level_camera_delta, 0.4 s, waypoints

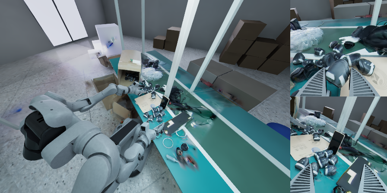R 89 685 361, 45 40 80, 89 -31 -35, 119. L -10 759 814, 64 52 57, 62 9 -78, 59. Camera 871, 1 73 68, 100 -1 0

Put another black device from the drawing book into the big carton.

L356506560502455500497
